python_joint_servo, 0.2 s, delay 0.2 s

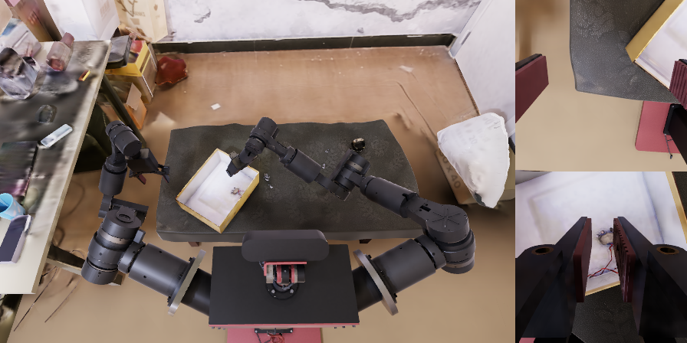R joints -27 105 69 -69 20 95 24, 430 159 224, 26 28 -93, 61 -79 -7, 16. L joints 50 71 -97 -112 -48 142 -50, 383 467 245, 2 -2 -100, 4 -100 2, 86. Camera -170 39 1327, 48 2 -88, -1 -100 -2
right.servo_j([-0.473, 1.839, 1.198, -1.207, 0.356, 1.663, 0.427])
right.gripper.move(0.016)
left.servo_j([0.869, 1.239, -1.686, -1.960, -0.833, 2.474, -0.881])
left.gripper.move(0.086)

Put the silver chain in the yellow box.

right.servo_j([-0.480, 1.825, 1.200, -1.222, 0.366, 1.670, 0.416])
right.gripper.move(0.043)
